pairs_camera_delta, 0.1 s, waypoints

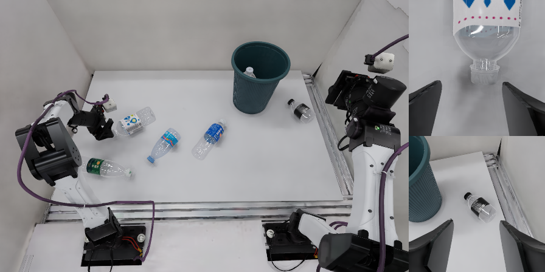R 408 -137 672, 20 -67 71, 98 19 -9, 50. L -402 -31 944, 48 6 87, 60 71 -38, 67. Camera 854, 1 -52 -86

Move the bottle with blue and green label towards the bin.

R: position x=+0 y=+0 z=+0 rotation rx=-0.2 ry=-0.1 rz=-0.6 grip=+1 | L: position x=+10 y=+20 z=+21 rotation rx=-1.2 ry=+2.6 rz=-0.2 grip=-1
